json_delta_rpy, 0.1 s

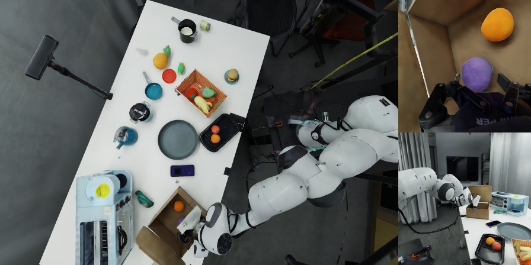R 823 374 49, 54 16 -82, -75 -36 -56, 85. Camera 668 -52 886, -2 -10 -99, -98 18 0

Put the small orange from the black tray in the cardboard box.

{"arm": {"position": {"x": -1.8, "y": -0.7, "z": 17.9}, "grip": 0.95}}
